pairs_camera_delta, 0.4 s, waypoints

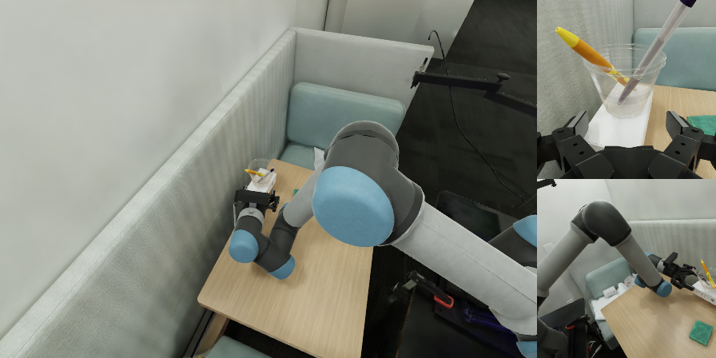R -32 39 907, 12 -49 87, 99 14 -5, 85. Camera 817, 6 -65 -75

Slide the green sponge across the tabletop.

position x=+48 y=+33 z=-34 rotation rx=-5.0 ry=-0.3 rz=+9.9 grip=+1
